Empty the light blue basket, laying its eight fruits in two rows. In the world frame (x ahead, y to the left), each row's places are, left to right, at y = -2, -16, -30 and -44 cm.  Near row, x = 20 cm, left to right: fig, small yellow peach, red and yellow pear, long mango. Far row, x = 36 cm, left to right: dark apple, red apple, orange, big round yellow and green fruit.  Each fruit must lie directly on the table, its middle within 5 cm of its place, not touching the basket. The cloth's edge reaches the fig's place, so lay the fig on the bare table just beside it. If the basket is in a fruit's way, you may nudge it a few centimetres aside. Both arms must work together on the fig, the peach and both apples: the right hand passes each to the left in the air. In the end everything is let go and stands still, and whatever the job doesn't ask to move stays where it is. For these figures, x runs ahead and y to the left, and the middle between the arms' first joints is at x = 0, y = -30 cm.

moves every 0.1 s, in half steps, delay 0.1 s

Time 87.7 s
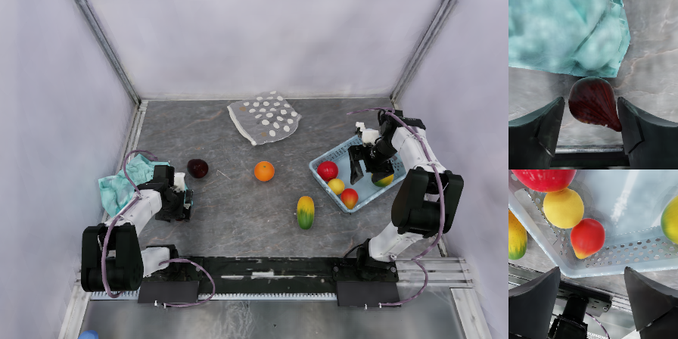C560 R588710360476597506596523513075 L425736342497596526600502502067

R497500495
R498500496 L500498504
L501498506
L499498507
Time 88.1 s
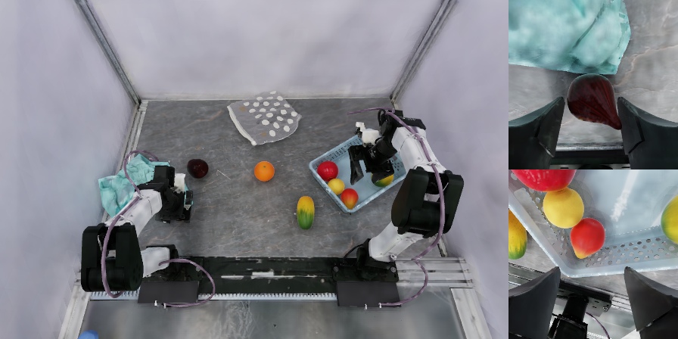C560 R588710360476597505596523513075 L425736341497597525600502502067

L501498506
L501498506
L501498506
L501498506
L501498506
L499496507
L499496507
L499496507
L501496506
L500498504
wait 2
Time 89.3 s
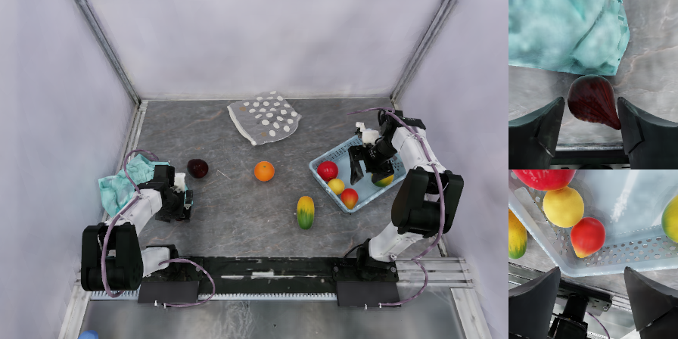C560 R588710359476597505596523513075 L425736341497597525600502501067

hold
R488522493 L499470503
R478544486 L499440503
R472566482 L500414500
R473574495506502499500 L499404489
R478570510513502498500 L501414473493500499500
